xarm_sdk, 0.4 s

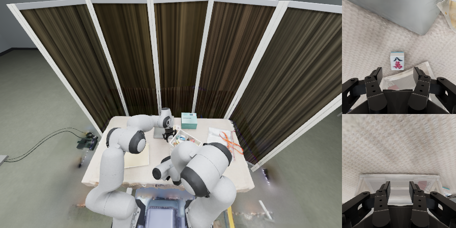R 314 -92 67, 51 -37 -78, 60 80 0, 34. L 534 -51 77, -32 -14 -94, 41 -91 -1, 55. Camera -118 -63 1147, 68 1 -74, 1 -100 0
right.set_servo_cartesian([313.7, -91.9, 67.4, 179.7, 39.0, 143.3])
right.set_gripper_position(342)
left.set_servo_cartesian([533.9, -50.7, 77.5, -179.6, 20.5, 24.3])
left.set_gripper_position(552)

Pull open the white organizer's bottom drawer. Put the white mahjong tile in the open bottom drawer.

right.set_servo_cartesian([329.1, -101.0, 24.8, 179.7, 41.9, 142.0])
right.set_gripper_position(337)
left.set_servo_cartesian([521.8, -54.7, 29.5, -180.4, 20.1, 26.1])
left.set_gripper_position(550)
